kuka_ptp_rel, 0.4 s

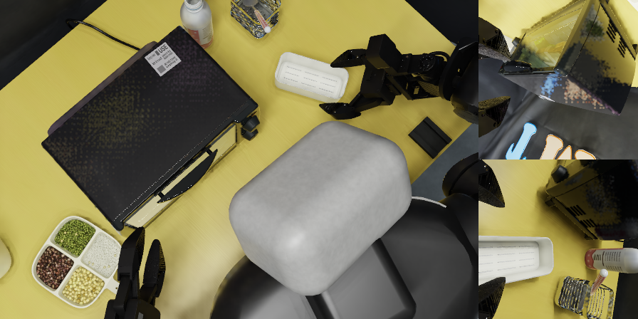R joints 29 -66 4 -119 -41 20 19, 349 -242 75, 46 56 -69, 73 -68 -6, 92. L joints 96 33 32 -149 135 18 -13, 199 205 250, 80 -50 -33, 45 14 88, 50. Camera 92 85 1173, 17 -8 -98, -44 -90 0

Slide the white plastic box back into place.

R: PTP_REL {A1 -0.99, A2 0.43, A3 -0.52, A4 0.77, A5 2.32, A6 1.30, A7 0.76}
L: GRIP(50.3)
